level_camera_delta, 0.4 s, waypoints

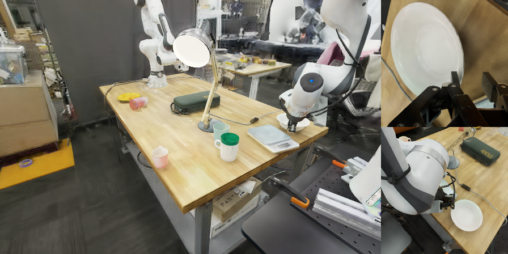R 480 457 807, 24 81 54, -33 59 -73, 36. Camera 508, -1 49 87, 100 2 0

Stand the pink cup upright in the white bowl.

R341424431485506508552
